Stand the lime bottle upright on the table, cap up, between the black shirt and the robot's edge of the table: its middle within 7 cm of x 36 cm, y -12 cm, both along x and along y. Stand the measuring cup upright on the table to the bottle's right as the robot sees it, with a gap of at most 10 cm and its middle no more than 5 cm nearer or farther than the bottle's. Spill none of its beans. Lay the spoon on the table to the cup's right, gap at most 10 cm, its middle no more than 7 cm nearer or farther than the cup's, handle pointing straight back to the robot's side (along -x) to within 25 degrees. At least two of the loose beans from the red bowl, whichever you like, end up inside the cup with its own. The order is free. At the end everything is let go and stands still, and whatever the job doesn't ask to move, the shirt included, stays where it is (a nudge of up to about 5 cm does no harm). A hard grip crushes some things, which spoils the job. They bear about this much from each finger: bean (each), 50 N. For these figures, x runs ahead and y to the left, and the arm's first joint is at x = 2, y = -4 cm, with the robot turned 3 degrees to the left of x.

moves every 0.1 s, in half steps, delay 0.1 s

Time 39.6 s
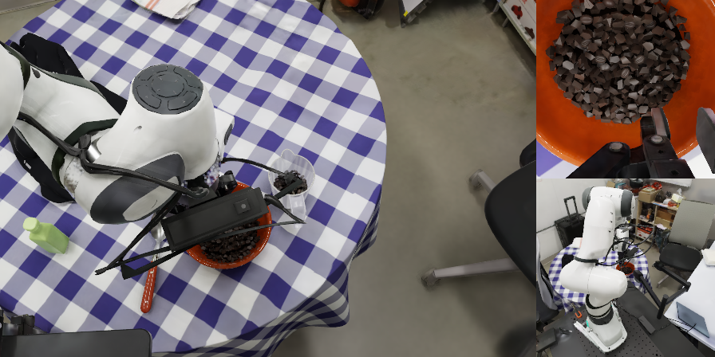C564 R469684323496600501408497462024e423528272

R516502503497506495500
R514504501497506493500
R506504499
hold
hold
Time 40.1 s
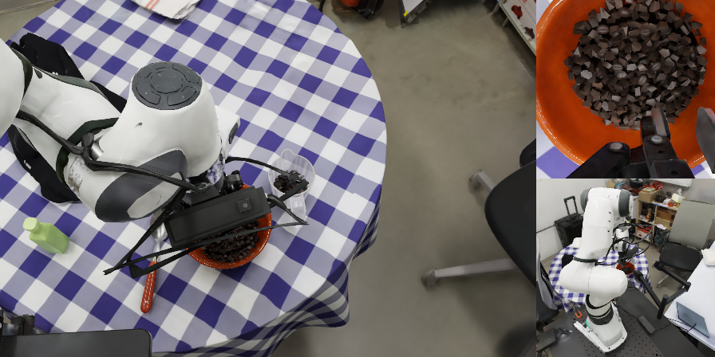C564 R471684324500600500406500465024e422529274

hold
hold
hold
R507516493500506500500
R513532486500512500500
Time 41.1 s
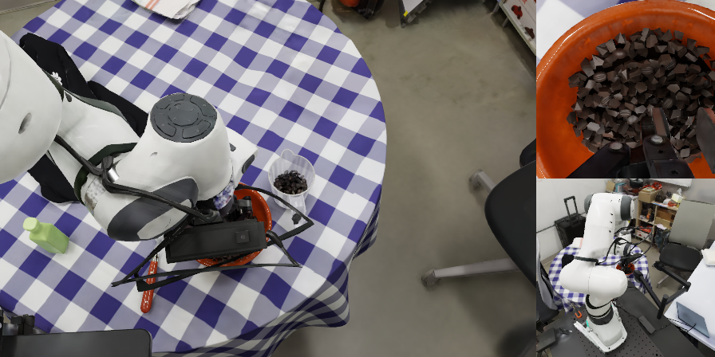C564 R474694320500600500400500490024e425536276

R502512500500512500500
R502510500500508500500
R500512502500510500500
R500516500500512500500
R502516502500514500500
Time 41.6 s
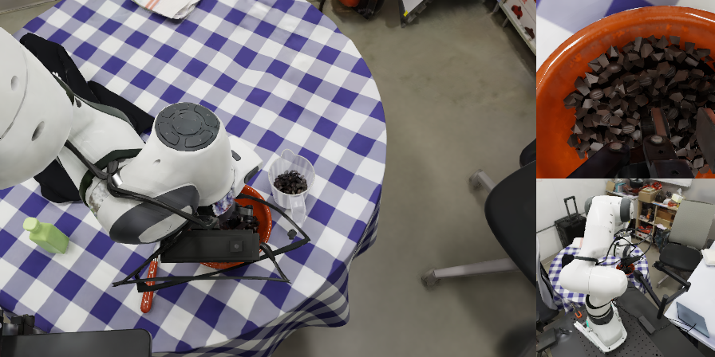C564 R474698320500600500400500502024e426539278

R500514502500514500500
R502508502500508500500
hold
hold
hold
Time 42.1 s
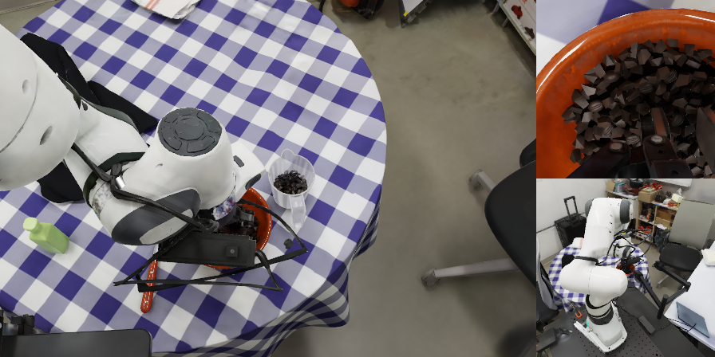C564 R474700320500600500400500508024e426541279

hold
R498506502
R498512502
R500512502
R504510503
R502508502
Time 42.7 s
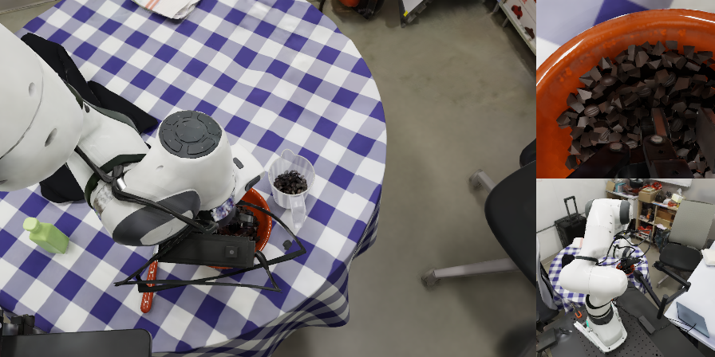C564 R474702320500600500400500508024e426542280

R502510500
R500510500
R502508502
R502508502
R500500500
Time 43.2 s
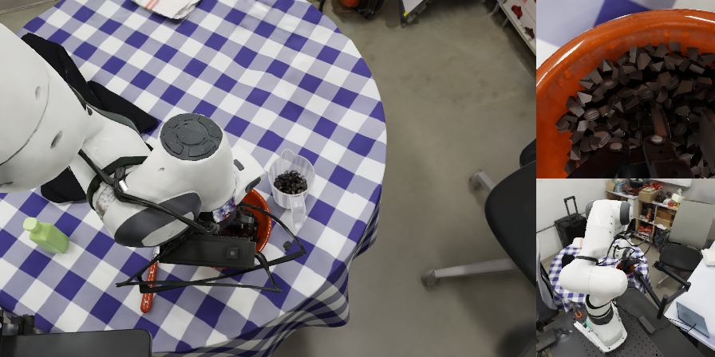C564 R474703320500600500400500508024e427543280

R500500500
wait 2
R500500498500500500476
R500500498500500500476
R498500498500500500478
R500500498500500500488
R500500500500500500494
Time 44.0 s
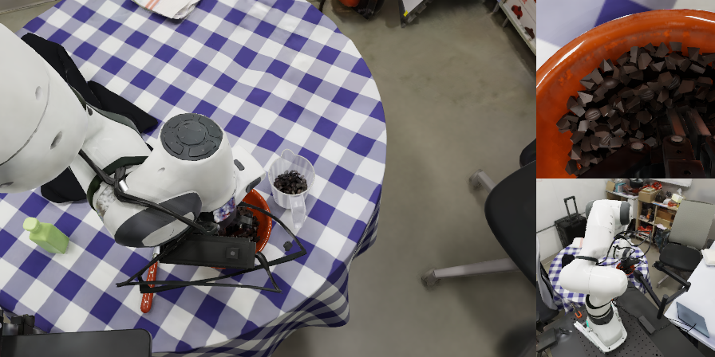C564 R474703320500600500400500508006e426542280

R500500500500500500494
R500476500500500500494
R500452500
R507434505
R514436511
R525448519
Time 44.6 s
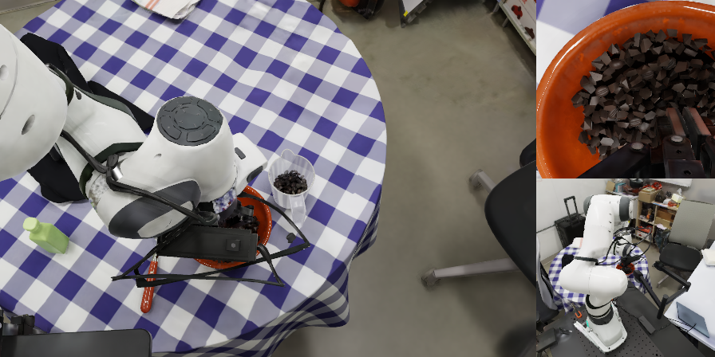C564 R476692322500600501400500508006e424536277

R532452524
R541458530
R545464533
R546476535
R548484537
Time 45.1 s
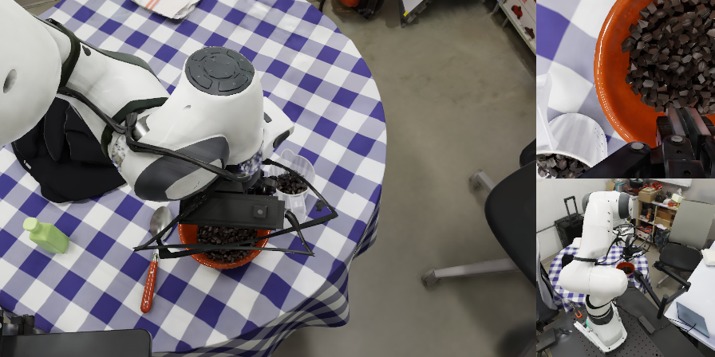C564 R486681329500600500400500508006e424535276

R552492538
R554494540
R550496538
R541498532
R532498524
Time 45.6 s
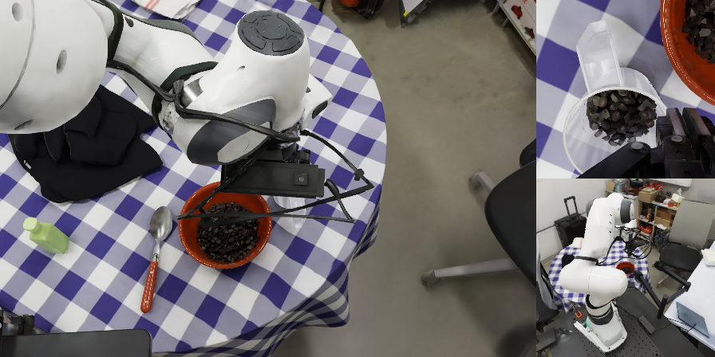C564 R499680339500600500400500508006e427542278

R518498513
R514498511
R516498511
R518500513
R514500511
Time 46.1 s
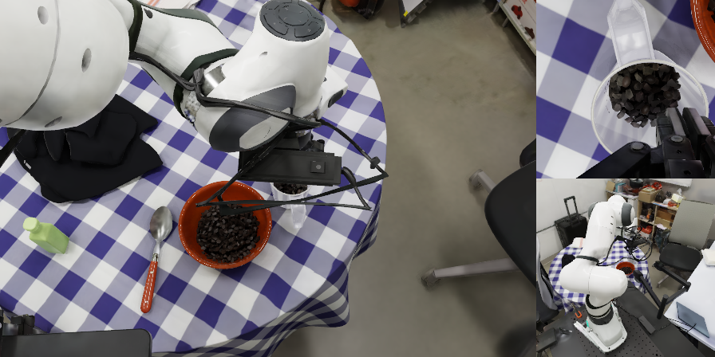C564 R504680342500600500400500508006e429546279

R512498510
R512498510
R512498510
R511500508
R507498505
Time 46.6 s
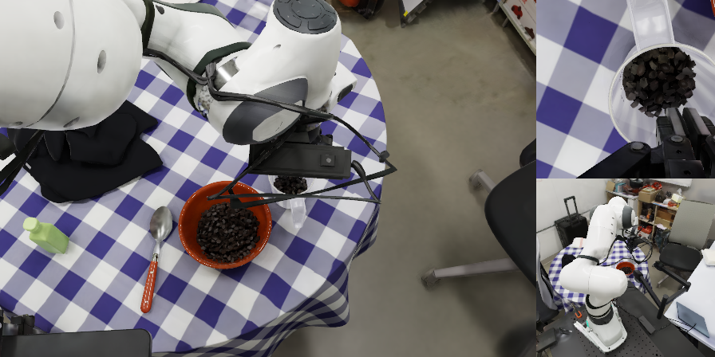C564 R506680344500600500400500508006e430549280

hold
hold
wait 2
R498518498
R499536492
R501548492
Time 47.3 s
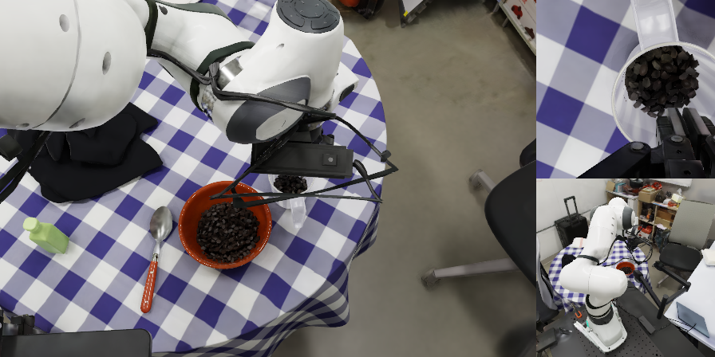C564 R506683343499600499400499508006e431552280

R505540497
R502530500
R502524502
R502520502
R502516502
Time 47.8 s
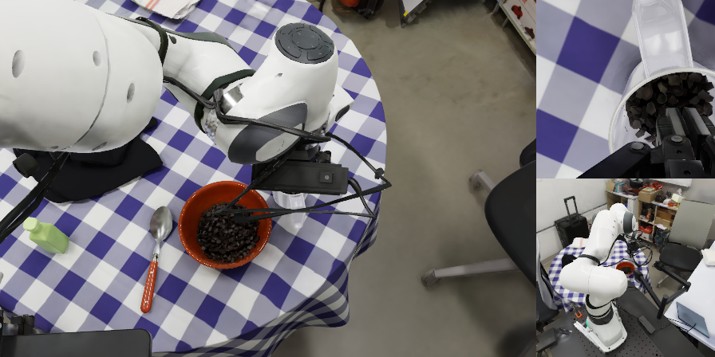C564 R507692343500600499400500508006e433558281

R502514502
R502514502
R502514502
R502512502
R502506502502500498514
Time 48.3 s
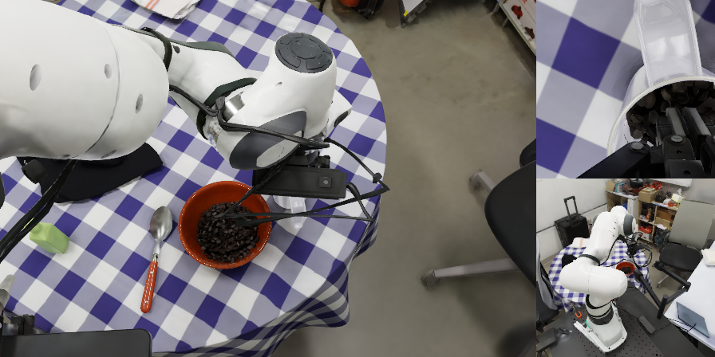C564 R507695343500600499400500508006e433560282

R502502502502500498513
R500500500500500500512
hold
hold
hold
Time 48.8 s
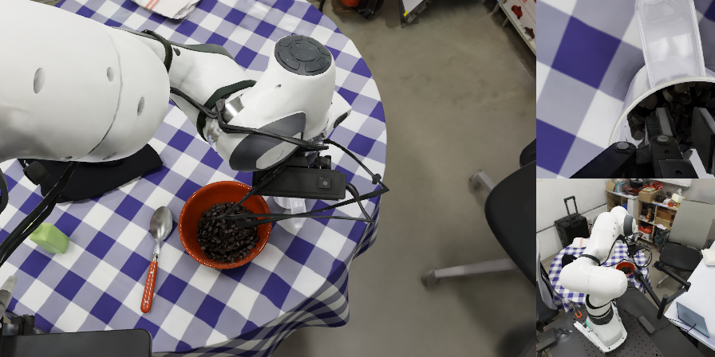C564 R507695343500600500400500508019e433560281

hold
R500478500500504500500
R500454500500508500500
R491438494500516500500
R481438490500524500500
R465458479500524500500
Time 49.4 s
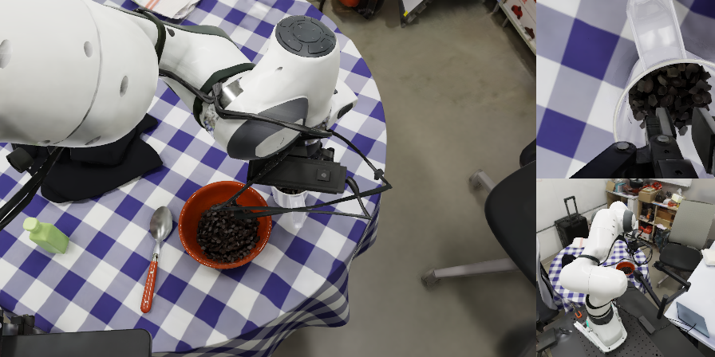C564 R506685342500600500402500520019e431552281

R456468474500524500500
R449486468500524500500
R447494468500524500500
R445504467500524498505
R447508466500524498505
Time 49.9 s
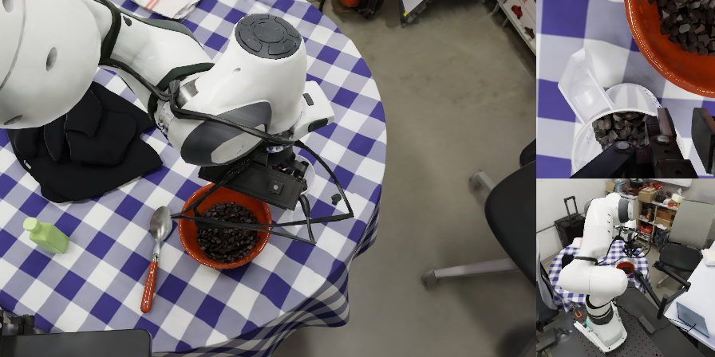C564 R493681335500600500409500542020e424540280

R449516468500524498500
R451520471500524500500
R454528473500524500500
R458532474500524500500
R478520486500514498500
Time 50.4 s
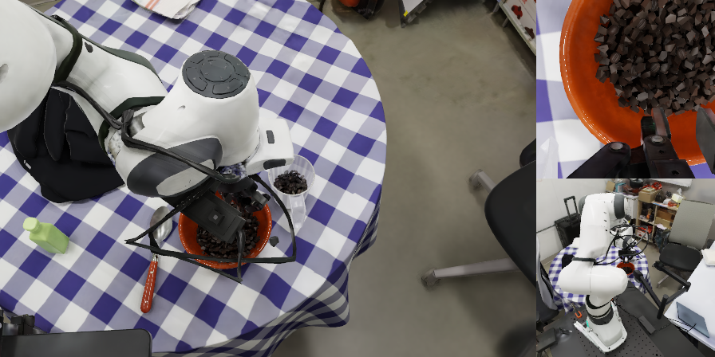C564 R480687327499600500422500562024e420536281

R483522491500510498500
R483526491500514500500
R480532488500514500500
R489518496500508498500
R494512501500508500500
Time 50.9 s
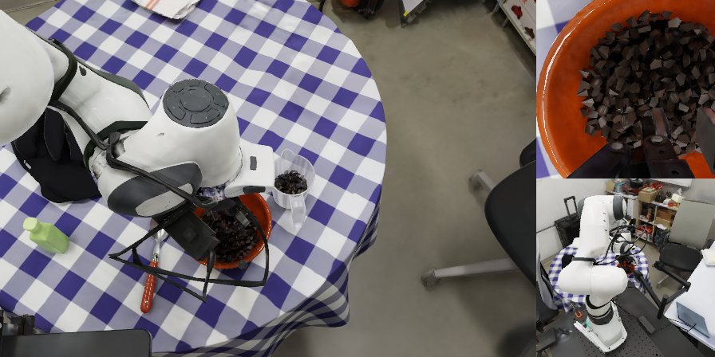C564 R476694325500600500428500569024e420539283

R498516500500508500500
R498520498500506500500
R500518500500506500500
R498514502500506500500
R498514502500506500500
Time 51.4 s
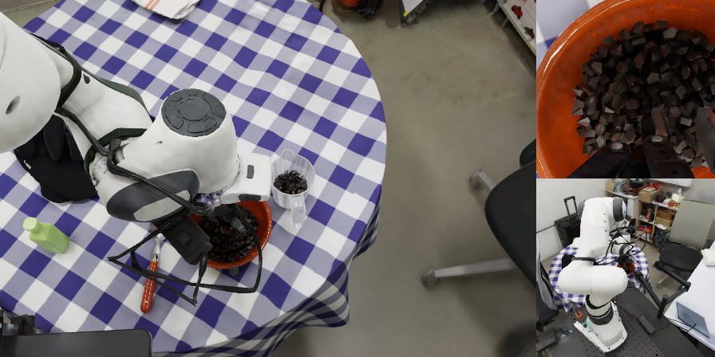C564 R476697324500600499433500574024e420541284

R498514502500506500500
R500510502500504498500
R500506502
hold
hold
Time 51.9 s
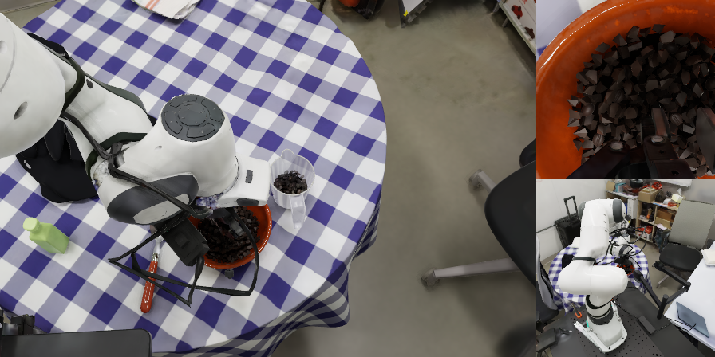C564 R475700324500600499435501576024e420543285

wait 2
R502504500
R504510499
R504512499
R504512501
R502510502
R500510502
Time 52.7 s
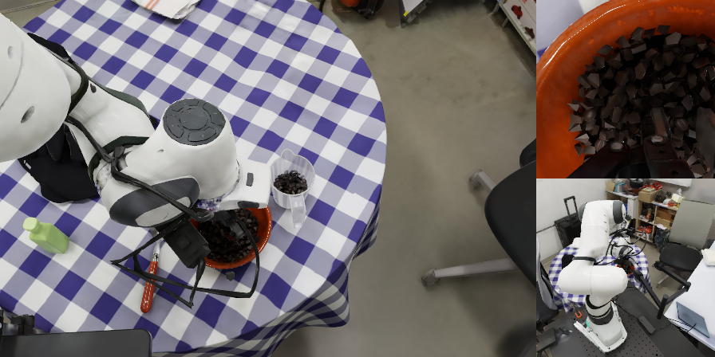C564 R476702324501600499435501576024e421545286

R500508502
R502508502
R502508502
R500510500
R500500500
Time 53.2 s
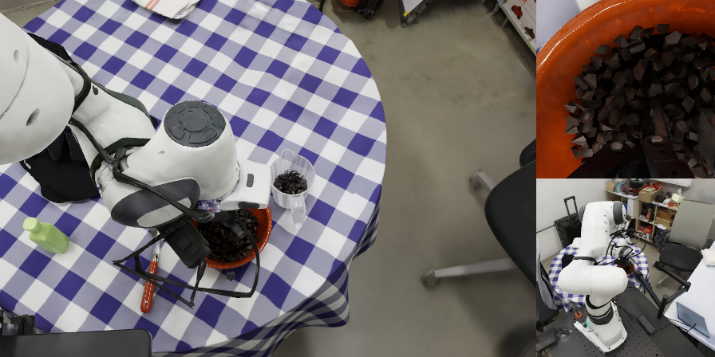C564 R476703324501600499435501576024e421546286

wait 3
R498500500500500500476
R498500498500500500476
R498500498500500500479
R498500498500500500488
R500500500500500500494
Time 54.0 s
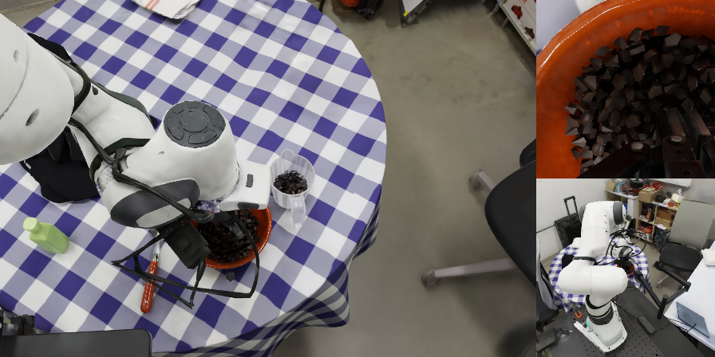C564 R476703324501600499435501576007e421544285

R500500500500500500494
R500478500500496500494
R500456500500490500494
R508438503500480500494
R513438506498474502494
R524450515498474502494
